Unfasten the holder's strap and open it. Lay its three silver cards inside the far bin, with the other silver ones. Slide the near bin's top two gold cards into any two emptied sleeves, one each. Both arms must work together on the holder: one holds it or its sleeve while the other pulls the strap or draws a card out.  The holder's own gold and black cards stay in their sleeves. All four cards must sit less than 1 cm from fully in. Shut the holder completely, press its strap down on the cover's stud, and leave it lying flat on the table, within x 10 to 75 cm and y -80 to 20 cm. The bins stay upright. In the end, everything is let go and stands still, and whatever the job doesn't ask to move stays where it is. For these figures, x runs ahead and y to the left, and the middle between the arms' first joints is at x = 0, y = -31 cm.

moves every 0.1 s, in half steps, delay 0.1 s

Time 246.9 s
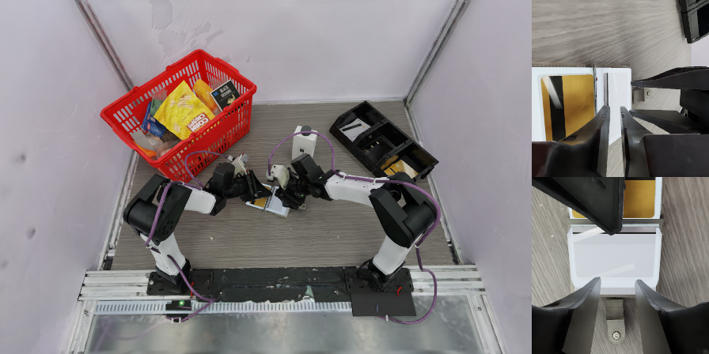C561 R508735357438575521531499595039 L497730364576546546559421482010

R496508495
R499512496
R501514494
R501514494
R501514494
R501514494
R499514493
R501514494
R501514494
R501514494
R501514494
R501514494
R501514494
R501514494
R501502494 L494500502
R502490493 L490498503
R502478493499500498500 L484498505
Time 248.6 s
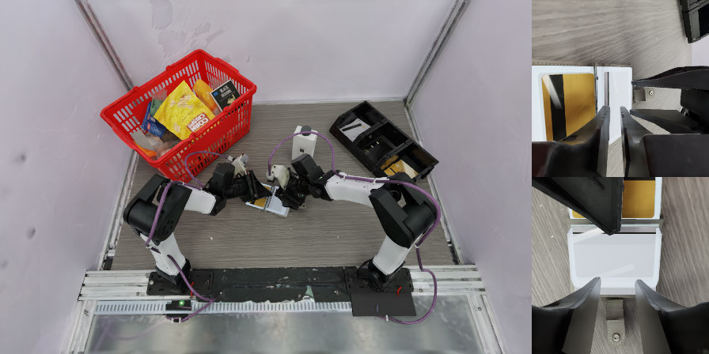C561 R508735357437575521531499595039 L496730364575547546559421483010

R504468492 L482496503503500500500
R503468490 L488494501
R492468493 L496492498
R482464499 L502488499
